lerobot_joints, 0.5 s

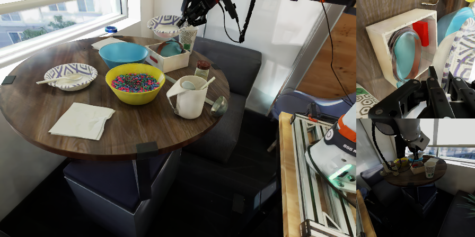R joints 1 10 -31 -117 61 127 -25, 616 -192 153, 53 43 -73, 47 57 68, 16. Camera 352 534 364, 22 -71 -66, -92 -38 10
{"j1.pos": 0.7, "j2.pos": 9.9, "j3.pos": -30.5, "j4.pos": -117.0, "j5.pos": 61.1, "j6.pos": 127.2, "j7.pos": -25.4, "grip.pos": 18}

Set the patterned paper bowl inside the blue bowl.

{"j1.pos": 0.9, "j2.pos": 10.3, "j3.pos": -30.1, "j4.pos": -116.8, "j5.pos": 61.4, "j6.pos": 128.3, "j7.pos": -25.1, "grip.pos": 19}
